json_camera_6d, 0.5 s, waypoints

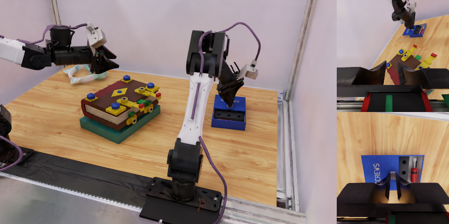R 245 -38 1144, 57 76 32, -21 51 -84, 16. L -182 -176 1000, 90 -13 42, 31 87 -39, 34. Camera 623, 0 -86 -52
{"right": {"position": [0.245, -0.038, 1.144], "rotation": [0.796, -0.412, -0.444, -0.206, 0.506, -0.838], "gripper": 0.016}, "left": {"position": [-0.182, -0.176, 1.000], "rotation": [0.318, -0.476, -0.820, 0.307, 0.870, -0.385], "gripper": 0.034}}

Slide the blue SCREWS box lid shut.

{"right": {"position": [0.235, -0.010, 1.106], "rotation": [0.799, -0.411, -0.440, -0.204, 0.502, -0.840], "gripper": 0.000}, "left": {"position": [-0.183, -0.176, 1.000], "rotation": [0.318, -0.476, -0.820, 0.308, 0.870, -0.386], "gripper": 0.035}}
